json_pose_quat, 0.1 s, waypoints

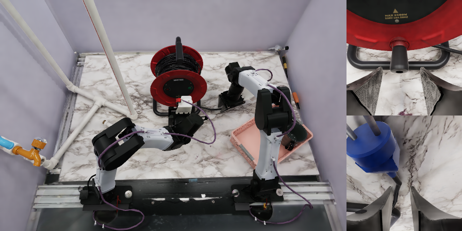R 395 -212 21, -1 -1 -100, -96 -29 1, 27. L 338 -1 79, 95 2 -32, 2 -100 -1, 59. Camera -156 44 958, 48 -1 -88, -2 -100 1
{"right": {"position": [0.395, -0.212, 0.021], "rotation": [0.007, 0.804, -0.594, -0.002], "gripper": 0.027}, "left": {"position": [0.338, -0.001, 0.079], "rotation": [0.011, -0.813, -0.002, -0.583], "gripper": 0.059}}

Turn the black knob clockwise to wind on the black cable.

{"right": {"position": [0.400, -0.215, 0.060], "rotation": [0.004, 0.800, -0.599, -0.002], "gripper": 0.029}, "left": {"position": [0.294, 0.003, 0.090], "rotation": [0.016, -0.811, -0.007, -0.585], "gripper": 0.060}}
